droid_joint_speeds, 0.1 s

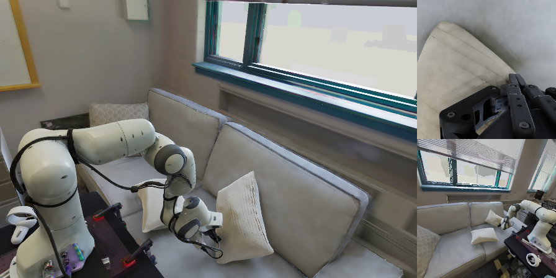R joints -5 87 -3 -92 -2 206 2, 588 -72 41, 42 -5 -91, 9 100 -2, 0. Camera -63 -677 1059, 61 65 -45, 74 -67 4

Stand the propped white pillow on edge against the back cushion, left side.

[0.09, 0.22, -0.01, 0.43, 0.01, 0.02, -0.03, 0.99]
